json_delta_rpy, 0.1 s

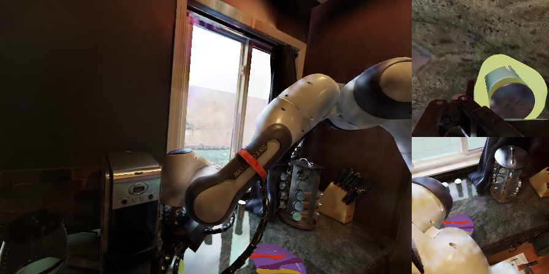R 430 421 101, -1 0 -100, -56 83 0, 76. Camera 41 577 528, 86 -51 -10, -50 -86 8

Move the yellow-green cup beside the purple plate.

{"arm": {"position": {"x": 0.2, "y": 0.3, "z": 0.3}, "grip": 0.41}}
